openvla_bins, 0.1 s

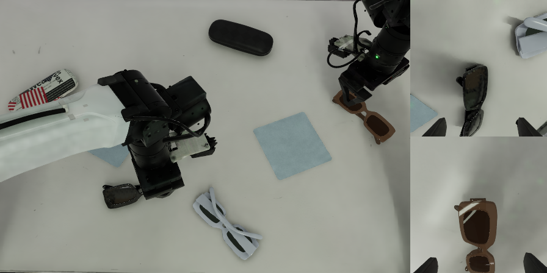R 330 -96 766, 0 48 88, 80 -53 28, 79. L -87 70 669, -1 46 89, 38 83 -42, 69. Camera 712, 0 -45 -89

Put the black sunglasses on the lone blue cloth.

128 128 127 128 128 128 213 128 128 128 128 128 128 187
